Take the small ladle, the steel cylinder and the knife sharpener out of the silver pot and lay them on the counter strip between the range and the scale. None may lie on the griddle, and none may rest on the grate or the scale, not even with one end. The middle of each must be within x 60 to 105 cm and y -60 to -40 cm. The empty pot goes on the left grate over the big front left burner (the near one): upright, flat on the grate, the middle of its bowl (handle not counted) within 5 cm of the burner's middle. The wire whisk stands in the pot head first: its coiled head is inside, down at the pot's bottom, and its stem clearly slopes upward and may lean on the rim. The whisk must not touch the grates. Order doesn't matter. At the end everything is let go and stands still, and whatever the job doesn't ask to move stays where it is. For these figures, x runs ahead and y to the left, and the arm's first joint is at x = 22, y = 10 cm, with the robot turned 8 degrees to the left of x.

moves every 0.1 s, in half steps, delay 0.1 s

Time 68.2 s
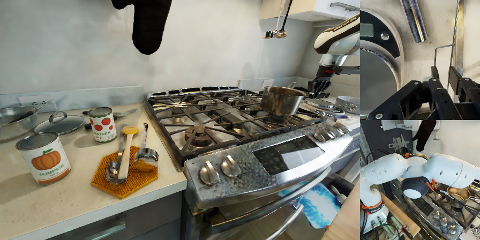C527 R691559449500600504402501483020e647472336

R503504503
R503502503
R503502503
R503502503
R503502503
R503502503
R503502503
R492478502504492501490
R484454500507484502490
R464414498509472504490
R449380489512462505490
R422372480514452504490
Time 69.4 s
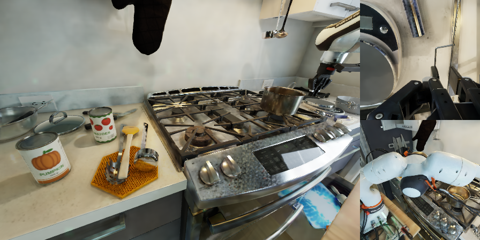C527 R690556450499600506402500479020e647470335

R398376470514446504490
R390408462514450504490
R390436456511454503490
R398458454511458501490
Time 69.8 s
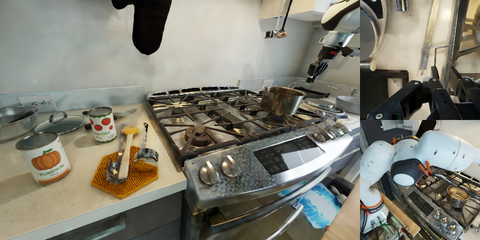C527 R676536450492599513410498455020e646453328

R429476460508470500490
R429480462508472500490
R426478467510470499490
R414474468510466499490
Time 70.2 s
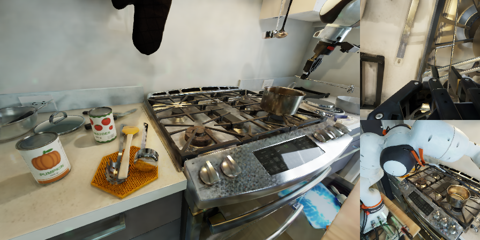C527 R665532447488598515417498444020e644443323

R430476474510472499490
R428476472510474499490
R424476473512472499490
R415476472513468501490
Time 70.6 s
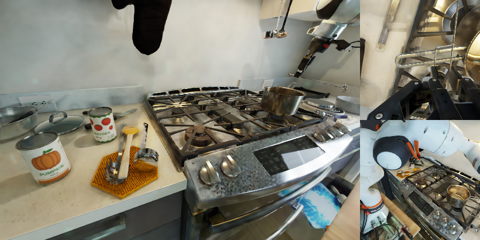C527 R652529444484597516426499433020e642437318

R433480475510474499490
R431478476512474499490e470456467
R427478477512472499490
R416476476514470498490
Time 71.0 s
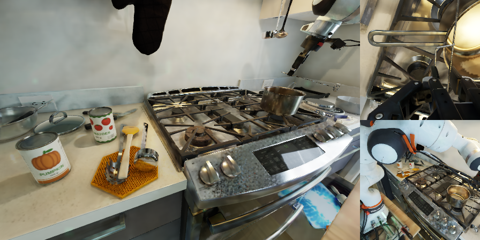C527 R641527442480596517434500425020e640433315

R434478479512476497490
R431476478512474499490
R430476478512472499490
R419474477515470500490
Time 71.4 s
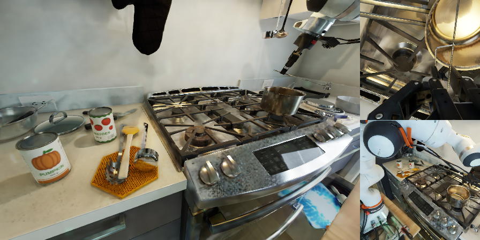C527 R628525439476595518445502417020e636429313

R437478482514476498490
R433478481514474498490
R430476480514472498490
R420474481515470500490
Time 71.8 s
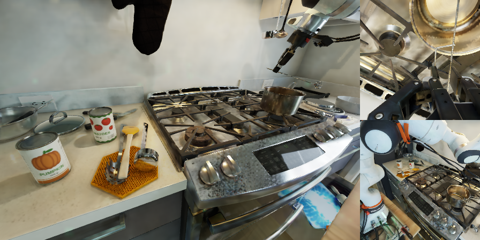C527 R618523437472594518453504412020e634426310

R437478484512476499490
R436476485514476498490
R431476484515474500490
R420474483516470500490
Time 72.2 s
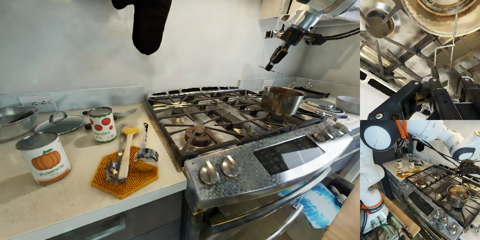C527 R605521434468593518466506406020e631424309

R438478486514476498490
R442484487521478509490
R447490488528480519490
R475502490533488528490
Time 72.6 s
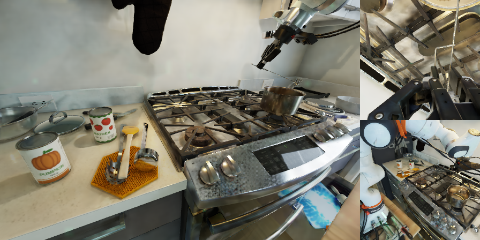C527 R593519432462590519476510403020e630423307

R502514493534496534490e546500471
R527526499535504538490e573516478
R535534507534508540490
R525524510526506528490
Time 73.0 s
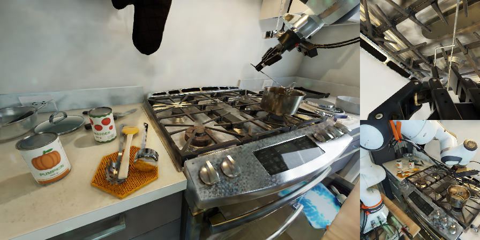C527 R592521430446579530474519405020e636423303

R514522513523504523490
R504516515519504517490
R498512515518502514490
R500512515516502512490
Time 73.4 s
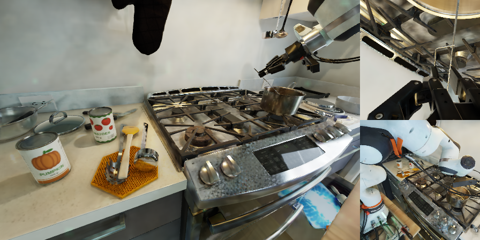C527 R596527430438569538468522408020e646428302

R502506514515502510490
R502504514514502506490
R501504512511500503490
R499504513511500501490
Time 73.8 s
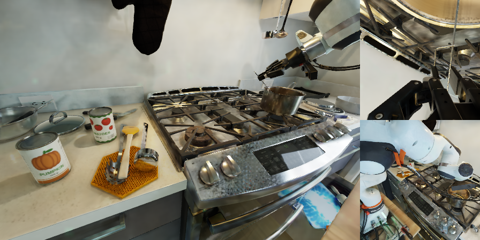C527 R597531430436565541465523409020e652432303

R499504513510500499490
R499500513510500499490
R499496513508498500490
R501494510508498498515
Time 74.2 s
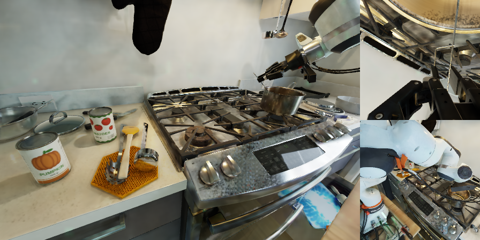C527 R596533430435564542465523409020e654433304

R501494510508498498515
R501494510508498498515
R501494512508498498508
R501492510508500498500
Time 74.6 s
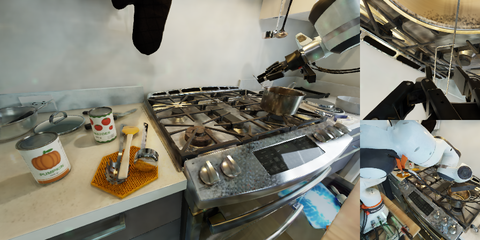C527 R596533430435563542465524409035e654434304

R501492510
R500492506
R499496504
R501498502
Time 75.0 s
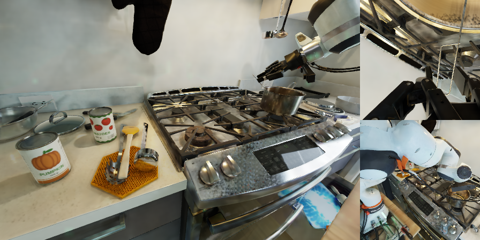C527 R596532431436563544465527410035e655434304

hold
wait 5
R517484487496500495500
R535468476493502491500
R550470457487506477500
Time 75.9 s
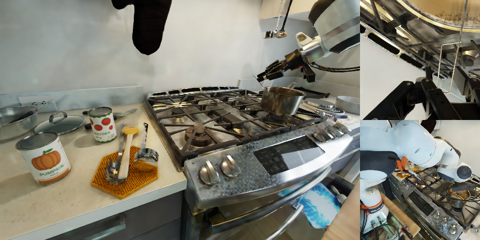C527 R597532431436562544465527410035e655434304

R559478436478508465500
R555500420470510452500
R549516414464512446500
R548528412463514440500
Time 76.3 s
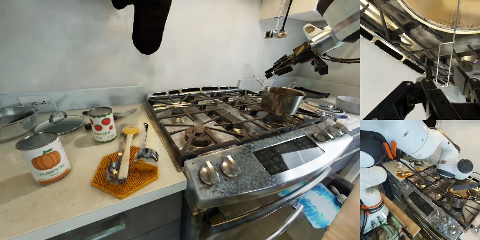C527 R604527428444570544464527411035e647426298

R553532415464514437500
R556532418464516437500
R559526421466516439500
R558522426469518442500
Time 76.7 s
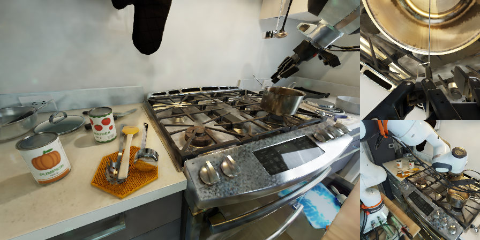C527 R608531418465587534466522409035e629417295

R556516433473516447500
R550512440477516455500
R544508448481514462500
R540504456485512469500
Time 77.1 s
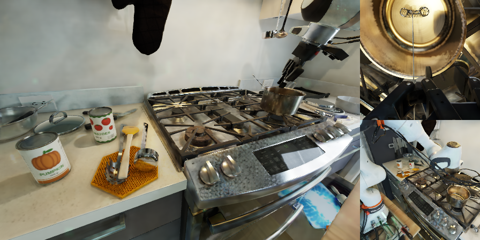C527 R613535411484595526466519408035e619414293

R535502461486510473500
R534500466489510476500
R531500469489510476500
R531500469489510476500
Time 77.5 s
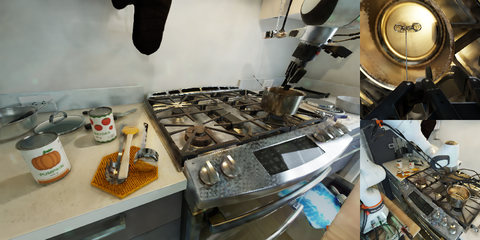C527 R616536407495598520465517408035e617413293

R527500470490508478500
R524496475493508481500
R522494481496506485500
R520492484496506487500
